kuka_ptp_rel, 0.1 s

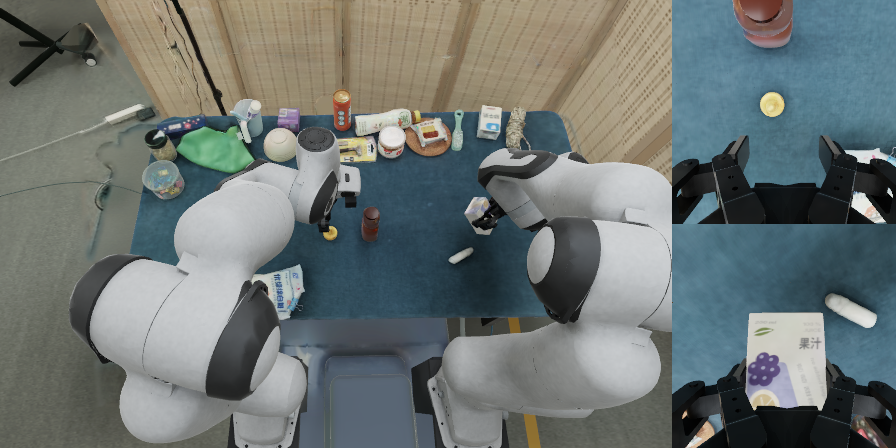R joints -11 1 -3 -151 38 151 31, 430 -330 111, 15 27 -95, -83 56 3, 58. L joints -10 -8 -10 -150 -2 141 26, 403 102 167, 0 0 -100, -100 -2 0, 62. Camera -45 53 1088, 42 2 -91, 0 -100 -2

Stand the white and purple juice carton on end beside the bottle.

R: PTP_REL {A1 0.42, A2 1.17, A3 -0.18, A4 0.61, A5 4.64, A6 -3.50, A7 -6.38}
R: GRIP(18.8)
L: GRIP(62.2)
